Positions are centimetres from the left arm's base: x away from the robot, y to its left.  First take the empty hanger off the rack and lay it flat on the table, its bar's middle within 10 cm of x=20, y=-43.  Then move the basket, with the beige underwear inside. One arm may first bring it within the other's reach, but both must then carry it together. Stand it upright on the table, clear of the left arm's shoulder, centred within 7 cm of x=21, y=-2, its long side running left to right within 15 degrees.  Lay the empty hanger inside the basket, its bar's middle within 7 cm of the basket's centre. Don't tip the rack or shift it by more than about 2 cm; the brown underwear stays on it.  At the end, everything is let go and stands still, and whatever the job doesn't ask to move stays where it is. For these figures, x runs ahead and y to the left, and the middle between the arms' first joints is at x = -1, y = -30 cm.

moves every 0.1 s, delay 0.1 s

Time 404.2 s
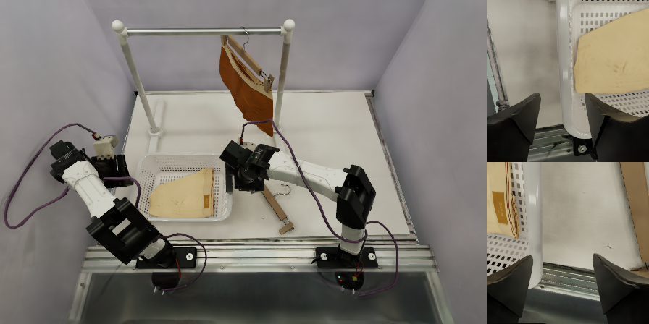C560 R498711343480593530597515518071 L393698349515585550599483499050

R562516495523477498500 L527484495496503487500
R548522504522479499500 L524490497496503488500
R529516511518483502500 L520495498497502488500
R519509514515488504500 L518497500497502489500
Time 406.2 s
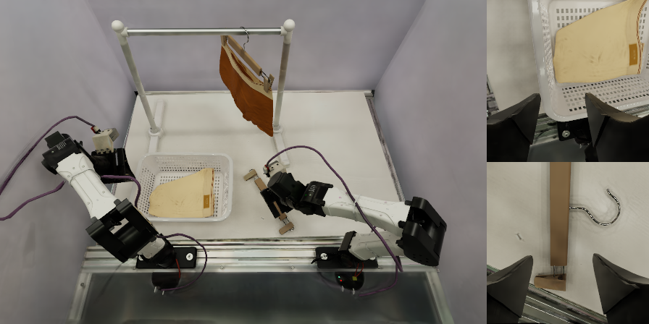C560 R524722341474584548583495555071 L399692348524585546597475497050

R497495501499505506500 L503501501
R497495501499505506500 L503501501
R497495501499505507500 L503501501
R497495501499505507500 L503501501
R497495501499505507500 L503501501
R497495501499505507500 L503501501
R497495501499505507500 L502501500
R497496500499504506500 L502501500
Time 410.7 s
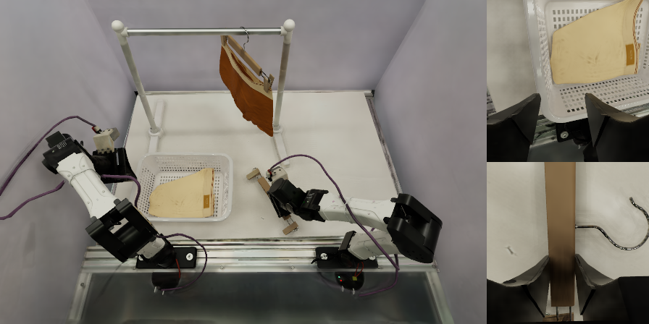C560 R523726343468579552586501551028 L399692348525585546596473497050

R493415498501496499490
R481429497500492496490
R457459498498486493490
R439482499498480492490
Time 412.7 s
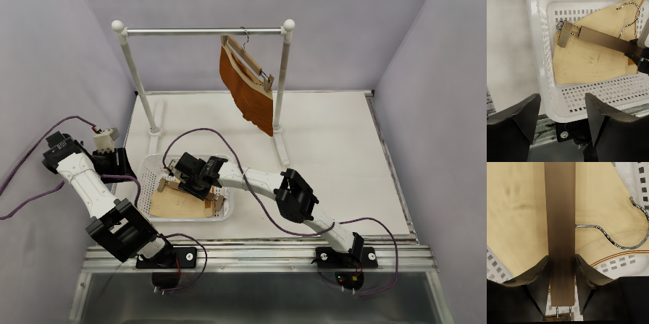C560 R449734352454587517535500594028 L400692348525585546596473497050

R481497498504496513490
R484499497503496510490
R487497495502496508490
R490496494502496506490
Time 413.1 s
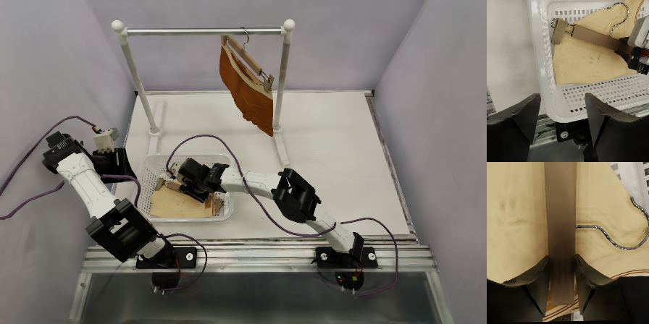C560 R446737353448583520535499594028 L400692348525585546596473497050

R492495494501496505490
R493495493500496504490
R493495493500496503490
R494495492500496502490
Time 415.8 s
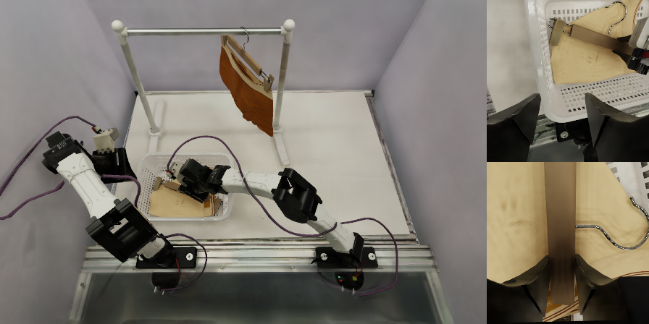C560 R445737353445581521534499594028 L400692348525585546596473497050

R496495493499497501522
R498497492499497500500
R498496492499497500500
R498496492499497500500
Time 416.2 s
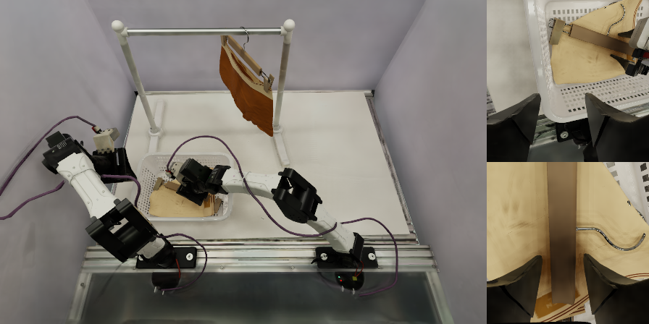C560 R445737353444580520533499594050 L400692348525585546596473497050

R498496492
R500484492
R501472492
R505449491
R508425490
R519405490500497502500
R529392490501497504500
R553405490501497503500
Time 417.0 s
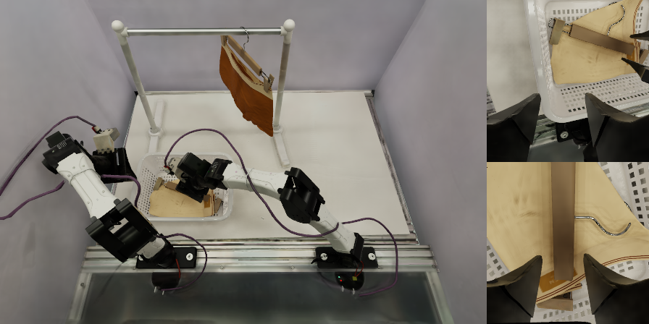C560 R448721351445581519533499595050 L400692348525585546596473497050

R570424490500498502500
R579452493
R578471496498499497500
R558482496498498498500
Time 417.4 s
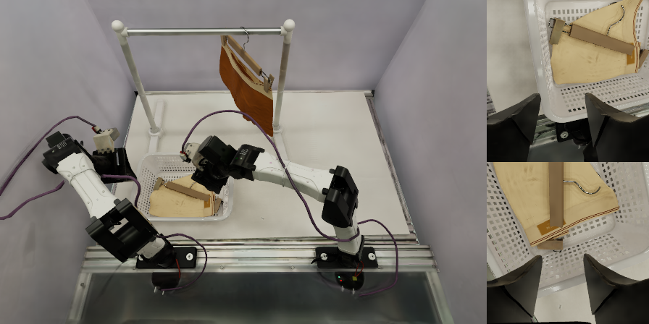C560 R469700350443579521534499594050 L400692348525585546596473497050

R544487493498496498500
R529489492498496499500
R522490492498496500500
R516491493498497500500
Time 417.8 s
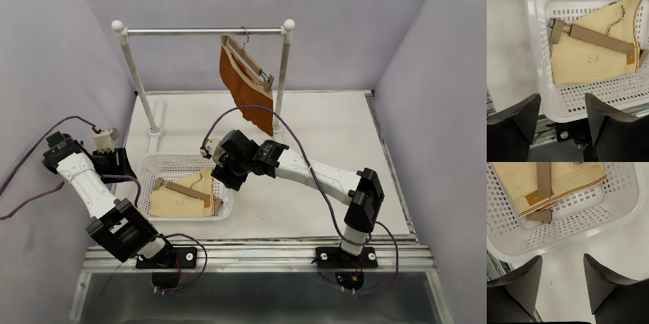C560 R480698350444580520533499594050 L400692348525585546596473497050

R514492494498497500500
R510492494
R508494494
R507494494
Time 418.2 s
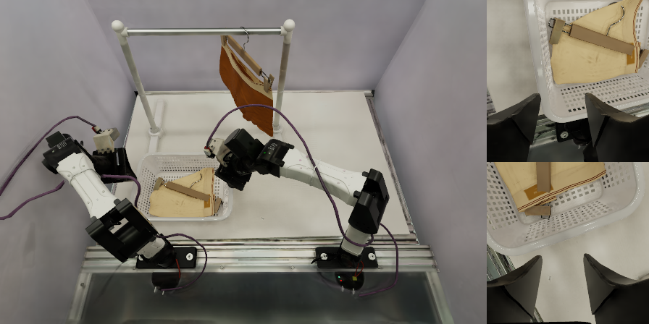C560 R482697350443580520532499595050 L400692348525585546596473497050

R506494494
R506494494
R506493494
R506493495
R506493495
R506493495
R506493495
R506493495
R506493495
R505494495
R503495497
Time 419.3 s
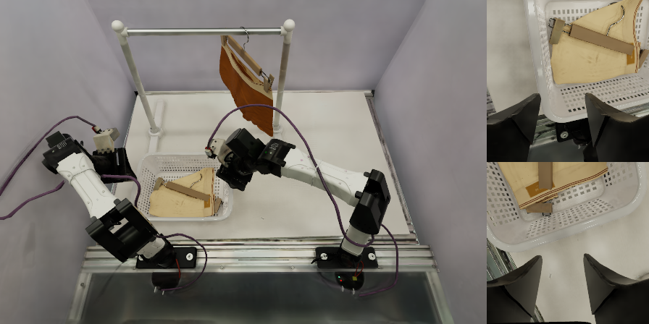C560 R483696349443580518531500595050 L400692348526585546596473497050

R501498498
hold
hold
hold
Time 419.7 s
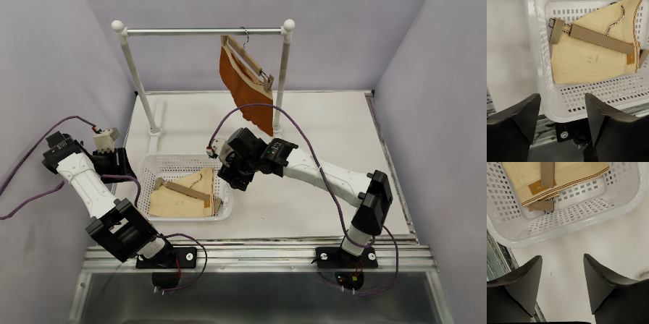C560 R483695349443580518530501595050 L400692348526585546596473497050

hold
hold
hold
hold
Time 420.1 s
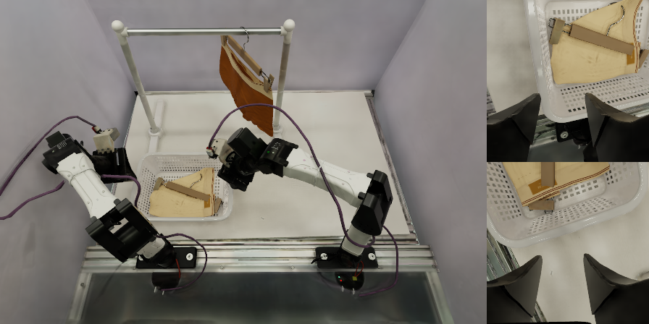C560 R483695349443580517530501595050 L400692348526585546596473497050

hold
hold
hold
hold
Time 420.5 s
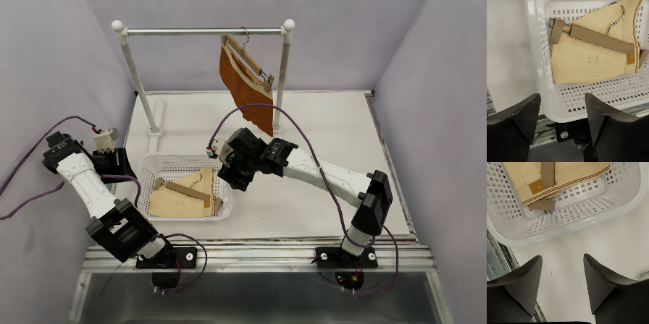C560 R483695349443580517530501595050 L400692348526585546596473497050

hold
hold
hold
hold
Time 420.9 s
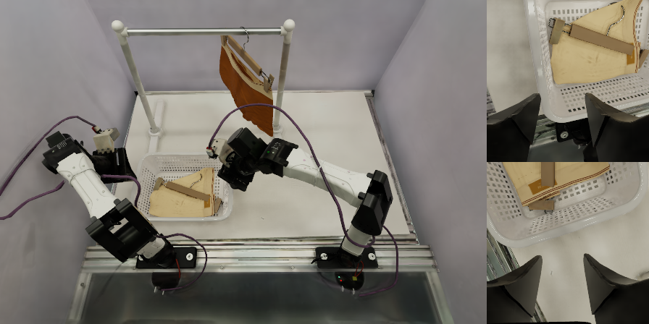C560 R483695349443580517530501595050 L400692348526585546596473497050

done
